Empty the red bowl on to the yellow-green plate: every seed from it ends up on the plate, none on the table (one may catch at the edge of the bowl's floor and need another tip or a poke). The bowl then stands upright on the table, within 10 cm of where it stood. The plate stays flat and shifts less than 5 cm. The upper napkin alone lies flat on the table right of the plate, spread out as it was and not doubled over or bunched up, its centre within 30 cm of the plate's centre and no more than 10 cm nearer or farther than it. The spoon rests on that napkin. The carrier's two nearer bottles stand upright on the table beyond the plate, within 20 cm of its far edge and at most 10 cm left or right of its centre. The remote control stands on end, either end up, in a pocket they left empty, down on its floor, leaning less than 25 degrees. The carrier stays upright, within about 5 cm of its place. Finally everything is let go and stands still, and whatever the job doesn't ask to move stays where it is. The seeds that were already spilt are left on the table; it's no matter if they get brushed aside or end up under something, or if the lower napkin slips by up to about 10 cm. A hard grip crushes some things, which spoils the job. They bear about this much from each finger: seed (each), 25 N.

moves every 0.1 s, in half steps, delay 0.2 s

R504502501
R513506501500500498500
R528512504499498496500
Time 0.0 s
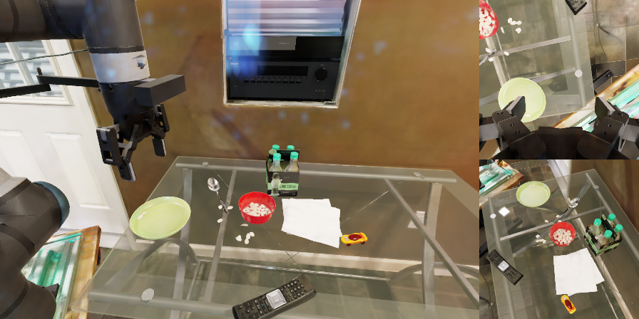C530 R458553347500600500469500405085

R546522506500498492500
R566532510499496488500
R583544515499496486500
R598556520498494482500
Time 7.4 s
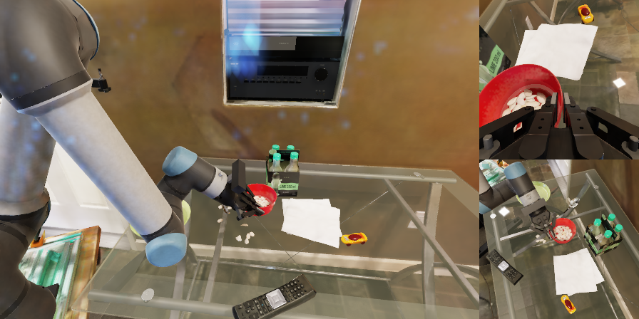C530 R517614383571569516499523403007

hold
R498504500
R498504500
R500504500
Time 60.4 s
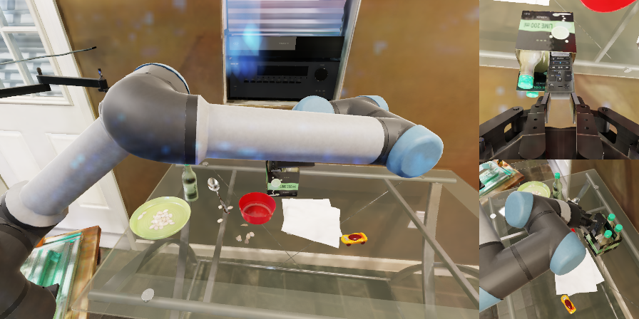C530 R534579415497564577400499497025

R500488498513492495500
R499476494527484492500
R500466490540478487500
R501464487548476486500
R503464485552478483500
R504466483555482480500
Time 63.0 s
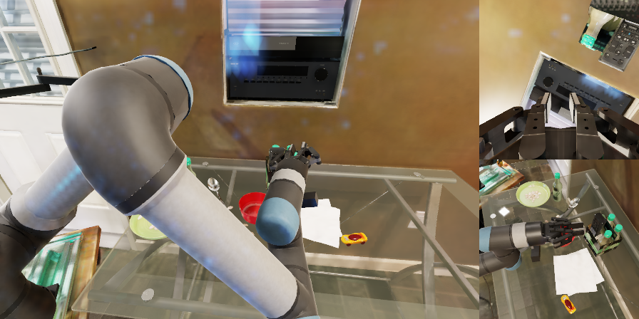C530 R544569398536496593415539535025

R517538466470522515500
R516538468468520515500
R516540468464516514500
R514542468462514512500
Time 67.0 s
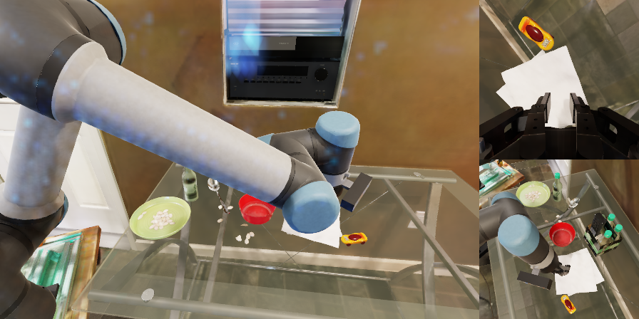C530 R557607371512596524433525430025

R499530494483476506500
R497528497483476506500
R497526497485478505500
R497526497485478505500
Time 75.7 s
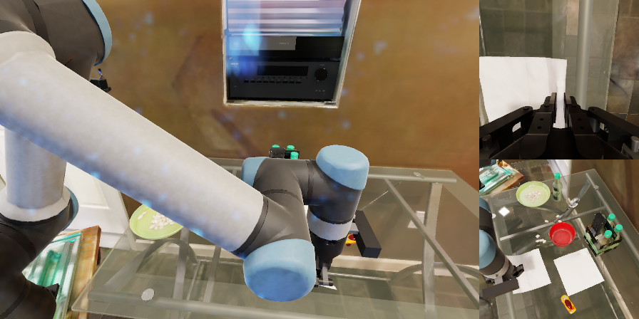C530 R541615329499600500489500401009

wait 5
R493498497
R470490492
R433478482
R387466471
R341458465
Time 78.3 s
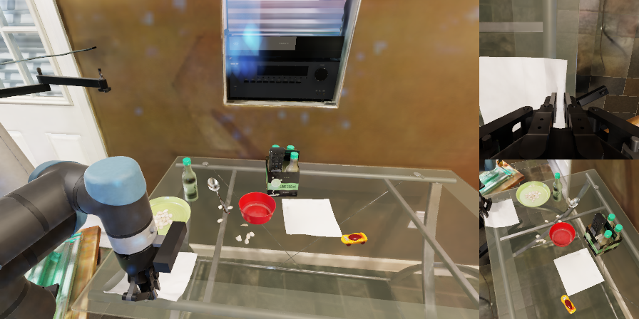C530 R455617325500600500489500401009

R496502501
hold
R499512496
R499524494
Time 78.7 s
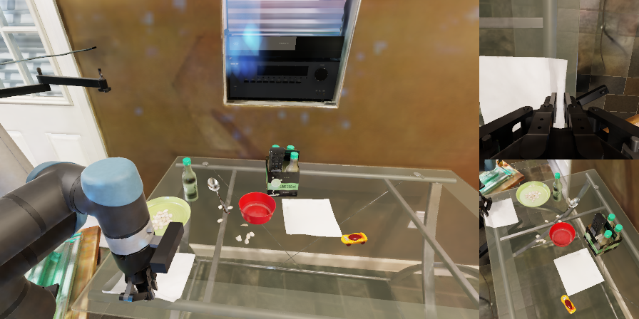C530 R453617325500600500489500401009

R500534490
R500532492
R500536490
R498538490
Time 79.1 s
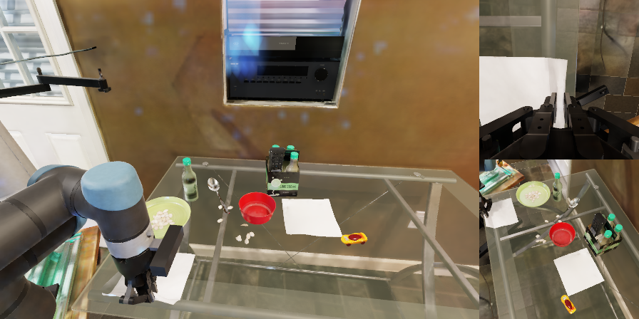C530 R453620324500600500489500401009

R498532492
R499530494
R499526496
R500522498
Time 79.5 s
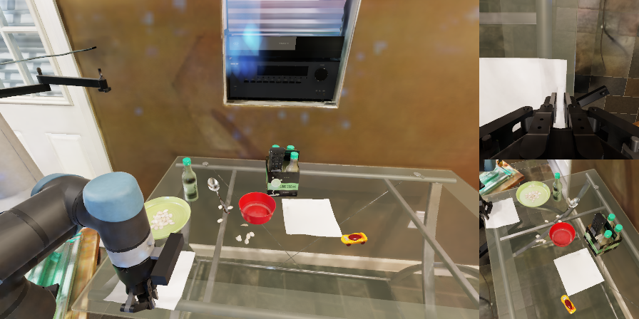C530 R453623323500600500489500401009

R500520500
R500514500500500500521
R500510500500500500521
R500506500500500500521
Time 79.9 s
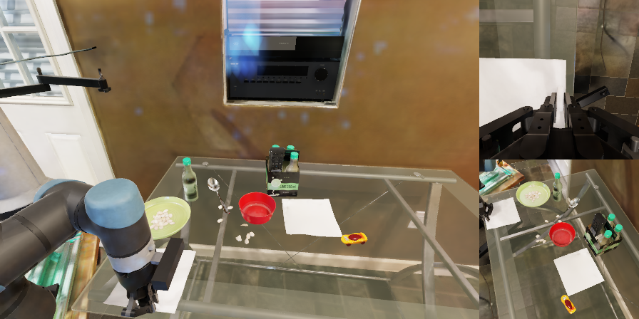C530 R453626323500600500489500401009

R500504500500500500521
R502492500500500500518
R502478500
R502436500
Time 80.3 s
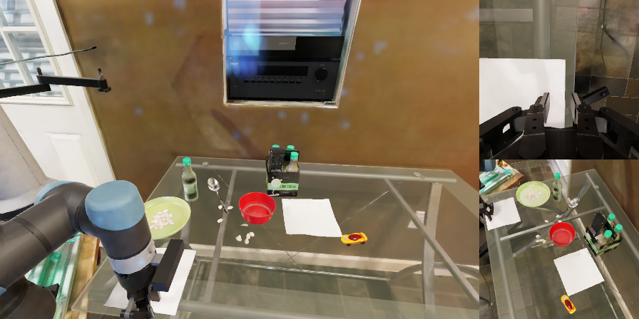C530 R453627323500600500489500401029

R502396500
R502404500
R502424500
R502452500
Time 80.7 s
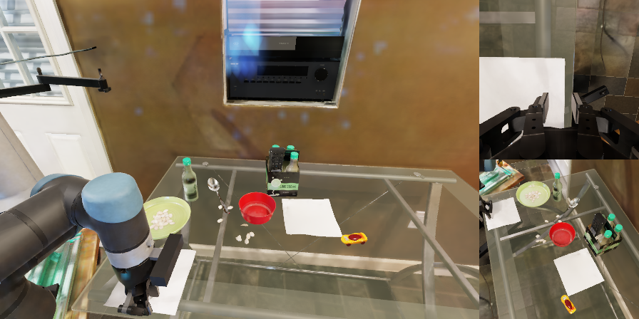C530 R453621323500600500489500401030

R502474500
R502484500
R502492500
R502496500
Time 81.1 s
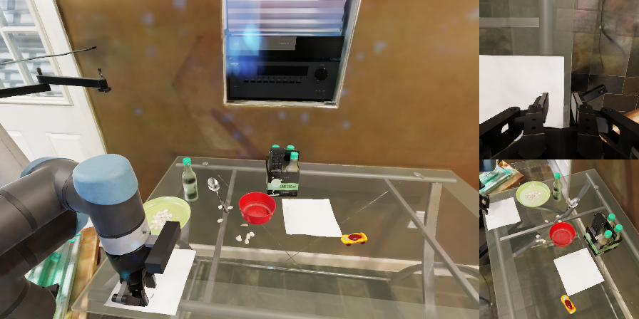C530 R453614323500600500489500401030

hold
hold
R502504500
R500504500
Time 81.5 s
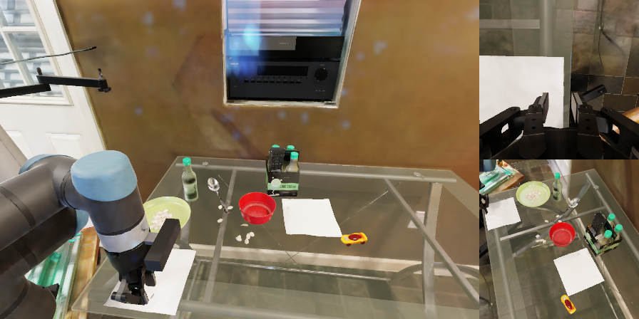C530 R453613323500600500489500401030

R500504500
R498504500
R498504500
R498504502
R498502502
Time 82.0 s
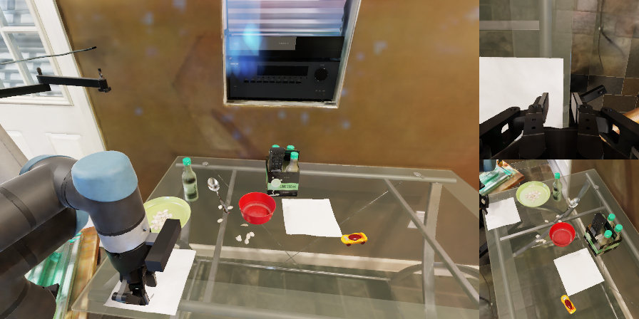C530 R453613323500600499489499401030

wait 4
R505496503500502500500
R512494508500506500500
R521490514500512500500
R533484521500516500500
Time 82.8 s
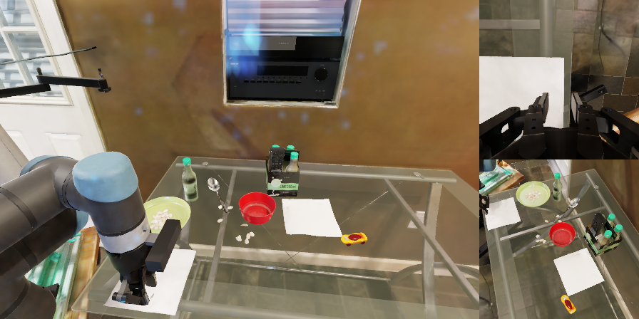C530 R453614323500600500488500401030

R545480529500522500500
R556476539500526500500
R564474550500530500500
R570474561500532500500
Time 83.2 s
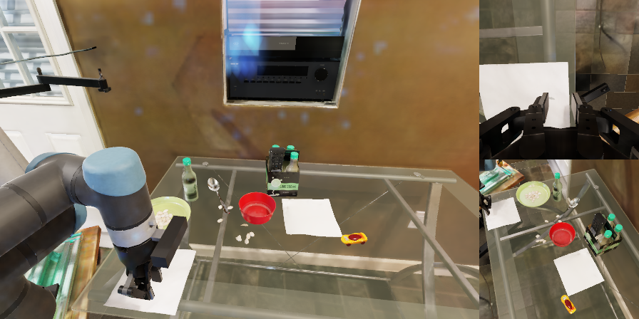C530 R457612326500600500481500402030

R577474571500536500500
R579476583500538498500
R584478596500542498500
R585482611500544498500
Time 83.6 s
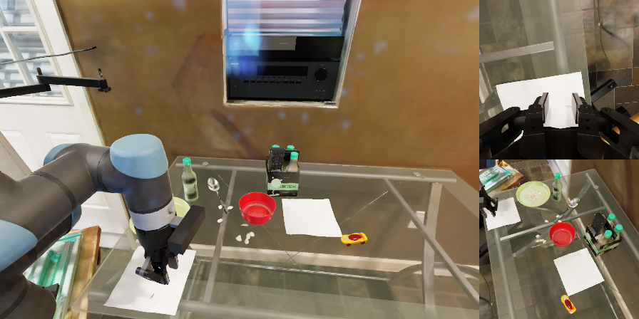C530 R464609332499600500469500405030

R584484623500546498500
R582488636500548498500
R577494649500548498500
R571498659500550498500
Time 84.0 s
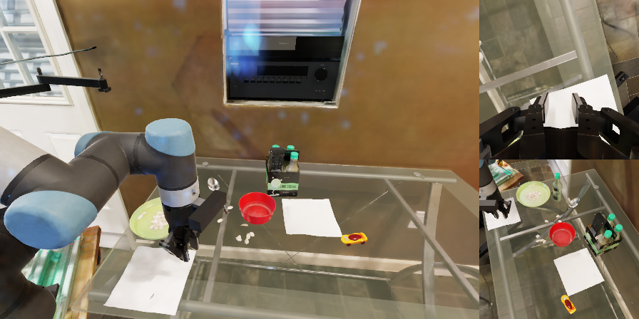C530 R475607347499600500451499413030

R563504669502550500500
R554508676502550500500
R544514683502548500500
R532518685500546500500
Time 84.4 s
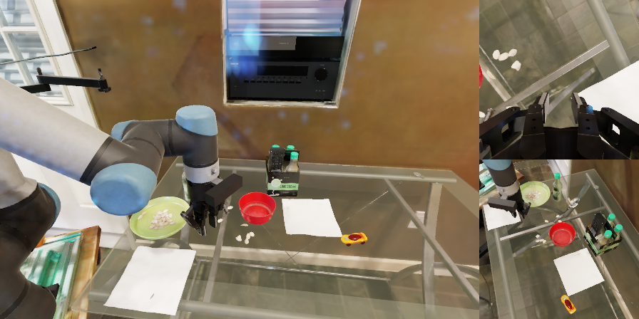C530 R482607363500600500436499423030

R522522686500546498500
R511524682500544498500
R501526676500542498500
R495526667500538498500
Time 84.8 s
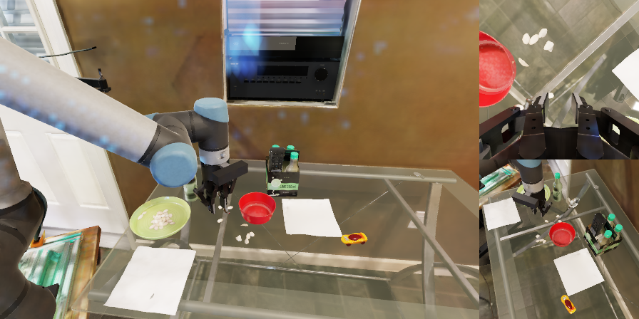C530 R486610387499600500421499439030

R489528656502534500500
R484526643502532500500
R482524625502528500500
R482522606502524500500
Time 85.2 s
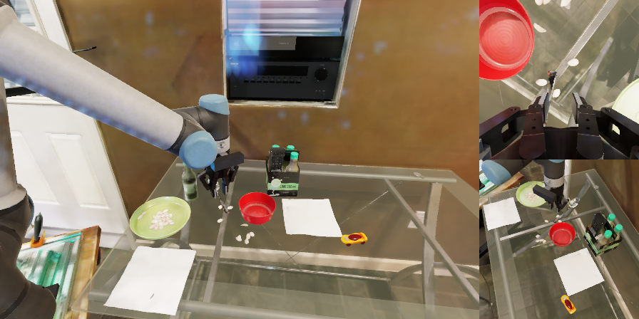C530 R485613404500600499413499451030

R484518585500518498500
R489512564500514498500
R495508542500508498500
R499502525
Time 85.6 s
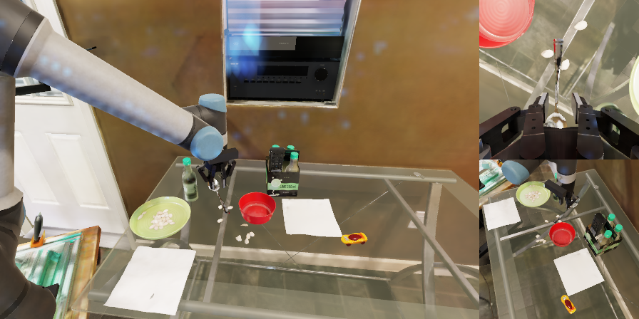C530 R483616417499600500408499460030

R503500514
R504498507
R503498505
R505498503
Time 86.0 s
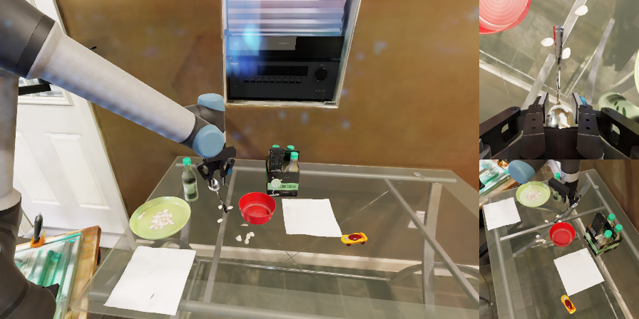C530 R482617421500600499407500463030

R505498503
R504500501
hold
hold
hold
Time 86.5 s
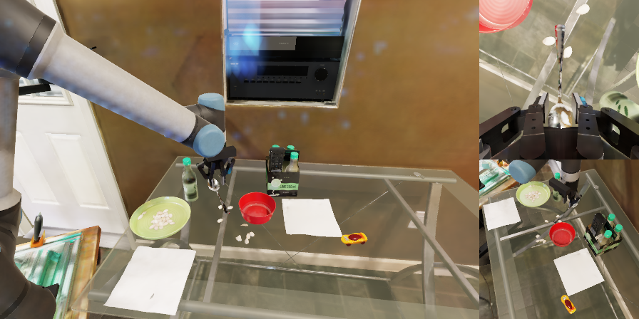C530 R482616422500600500407500463030

hold
R500512498
R502524498
R502536498
R502544498
R500536498
R500536498
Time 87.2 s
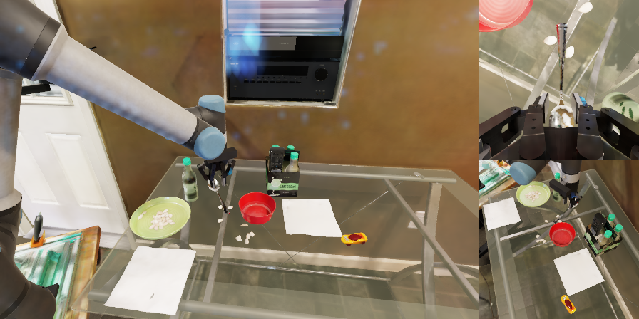C530 R483618422501600500407500463030

R499536496
R497536497
R497536497
R497532497
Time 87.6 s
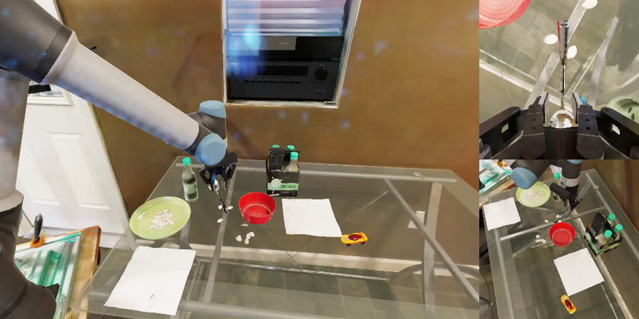C530 R483623422501600500407501463030

R497526497
R497520497
R497516497
R497510497
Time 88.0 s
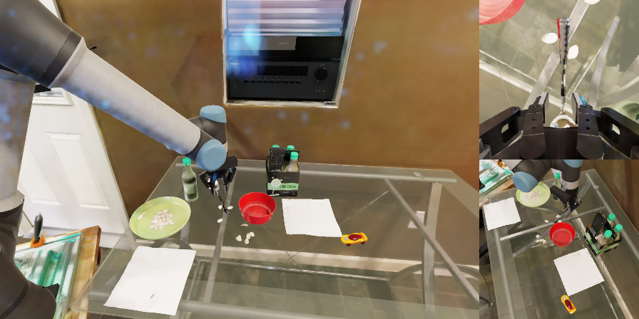C530 R483626422501600500407501463030

R497508497
R497506497500500502470
R497504497500500502470
R497504497500500502470
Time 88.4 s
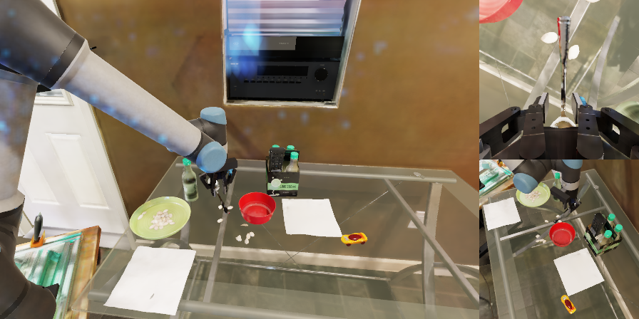C530 R483627422501600500407501463030

R497502497
R498502498500500500479
R498502498500500500493
R498502500500500500494
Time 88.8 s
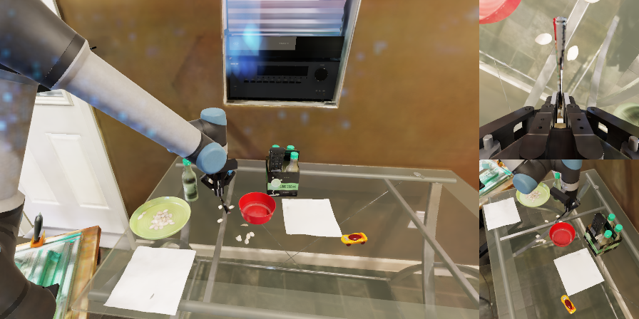C530 R483628422500600500407500463006

R498502498500500500494
R498492498
R498482498
R498444498
R500406500
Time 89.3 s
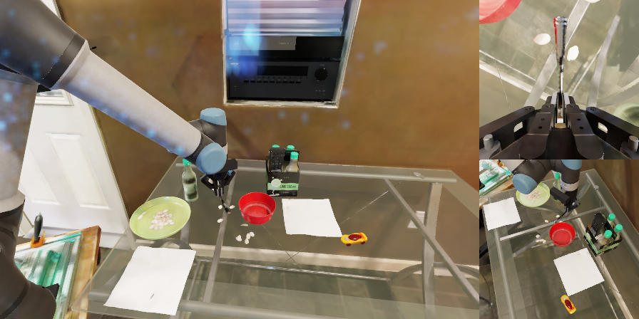C530 R483628422500600500407500463006

R500412502
R503428503
R503452503
R503470503
